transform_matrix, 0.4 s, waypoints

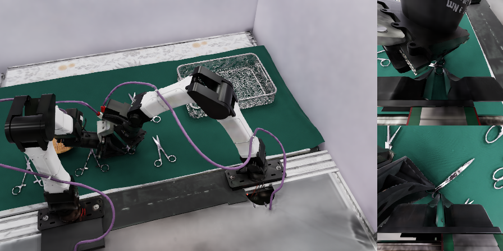R 208 86 17, 35 24 -91, 57 -82 0, 6. L 204 122 19, -8 -94 -34, -100 9 -1, 28. Camera -510 49 1008, 60 -14 -78, -23 -97 0
right matrix: 0.742 0.574 0.345 0.208 0.522 -0.819 0.240 0.086 0.421 0.002 -0.907 0.017; gripper: 0.006
left matrix: -0.036 -0.996 -0.079 0.204 -0.342 0.086 -0.936 0.122 0.939 -0.006 -0.344 0.019; gripper: 0.028

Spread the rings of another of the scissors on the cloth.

right matrix: 0.624 0.727 0.287 0.210 0.664 -0.686 0.297 0.071 0.413 0.005 -0.911 0.016; gripper: 0.000
left matrix: -0.035 -0.996 -0.079 0.203 -0.361 0.086 -0.929 0.124 0.932 -0.004 -0.362 0.017; gripper: 0.000
